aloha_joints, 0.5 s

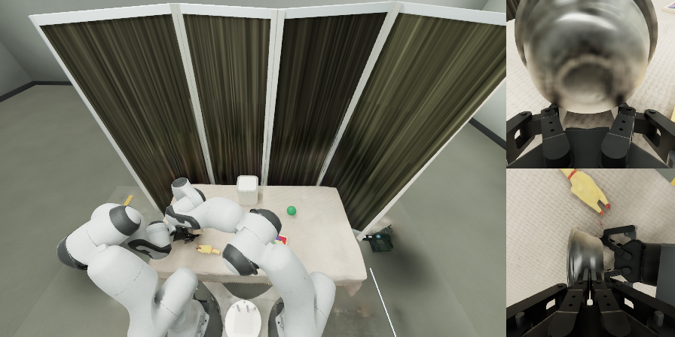R joints 55 35 -4 -89 6 125 150, 434 305 151, -2 4 -100, -55 83 4, 1. L joints 59 29 -28 -143 -77 135 118, 429 317 19, 46 -69 -56, -83 -56 0, 55. Camera -110 -56 1147, 69 2 -72, 2 -100 0
[1.035, 0.500, -0.484, -2.494, -1.344, 2.365, 2.065, 0.65, 0.959, 0.616, -0.078, -1.560, 0.105, 2.184, 2.611, 0.01]

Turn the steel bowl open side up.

[1.036, 0.497, -0.484, -2.495, -1.344, 2.361, 2.064, 0.65, 0.883, 0.559, -0.060, -1.614, 0.183, 2.186, 2.499, 0.44]
